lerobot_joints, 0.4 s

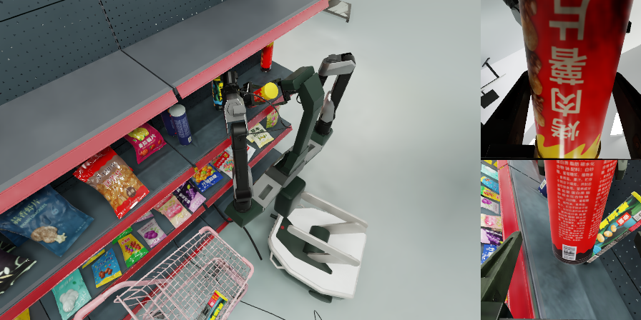R joints 29 87 -8 -82 36 -41, 221 -99 147, 38 92 4, 71 -32 63, 97. L joints -40 109 -90 29 -60 -95, 225 -22 184, -28 -88 -38, 66 -46 59, 65. Camera -347 709 985, 40 -41 -82, -72 -70 0
{"right_j1.pos": 29.3, "right_j2.pos": 86.7, "right_j3.pos": -7.8, "right_j4.pos": -82.1, "right_j5.pos": 36.4, "right_j6.pos": -41.2, "right_grip.pos": 91, "left_j1.pos": -39.8, "left_j2.pos": 108.8, "left_j3.pos": -89.5, "left_j4.pos": 28.8, "left_j5.pos": -59.5, "left_j6.pos": -94.8, "left_grip.pos": 61}

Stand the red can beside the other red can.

{"right_j1.pos": 29.4, "right_j2.pos": 86.8, "right_j3.pos": -7.9, "right_j4.pos": -82.1, "right_j5.pos": 36.4, "right_j6.pos": -41.3, "right_grip.pos": 93, "left_j1.pos": -39.9, "left_j2.pos": 108.5, "left_j3.pos": -89.7, "left_j4.pos": 28.8, "left_j5.pos": -59.5, "left_j6.pos": -94.9, "left_grip.pos": 23}
